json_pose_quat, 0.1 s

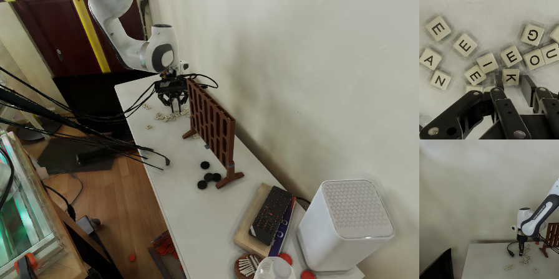R 629 84 12, 0 0 -100, -81 59 0, 29. Camera 182 -580 568, 50 52 -69, 69 -72 -3
{"arm": {"position": [0.629, 0.084, 0.012], "rotation": [0.000, 0.455, -0.891, 0.000], "gripper": 0.029}}

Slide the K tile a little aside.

{"arm": {"rotation": [0.000, 0.456, -0.890, 0.001], "gripper": 0.026}}
